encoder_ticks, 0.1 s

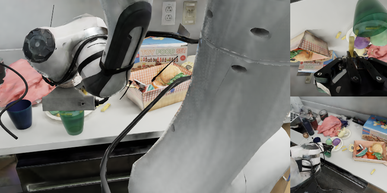R joints 22 -6 8 -145 -88 151 115, 499 234 338, 73 -13 -67, 14 99 -4, 12. Camera -262 130 727, 86 -10 -49, -12 -99 0
2303,1976,2138,400,1043,3766,3361,12

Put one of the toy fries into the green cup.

2315,1953,2155,378,957,3778,3441,0
